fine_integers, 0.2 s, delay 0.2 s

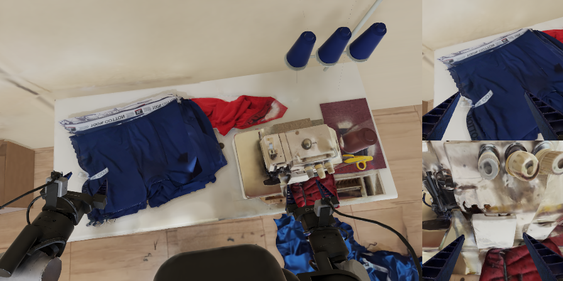R 243 -336 84, 94 4 -34, 4 -100 0, 95. L 343 310 191, 78 -23 -59, -30 -95 -2, 103. Camera 189 -27 978, 26 -4 -96, -14 -99 0
24257,-33628,8426,-25542,-484,-17891,9457,34251,31030,19053,26662,-4196,13677,10340

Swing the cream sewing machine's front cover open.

26685,-33627,7845,-25546,-475,-17853,9564,34251,31030,19053,26662,-4196,13677,10340
